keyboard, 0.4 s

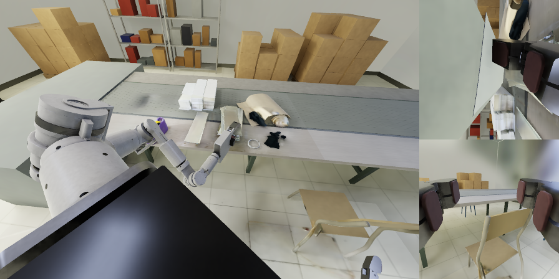R 610 616 2, 65 -13 75, 75 -1 -66, 101. L 196 602 707, 52 0 85, 0 100 0, 15. Base. Head 42 46. Camera 782, 1 72 69, 100 -2 0

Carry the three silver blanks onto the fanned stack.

L> d1 f36 w1 q1 x1
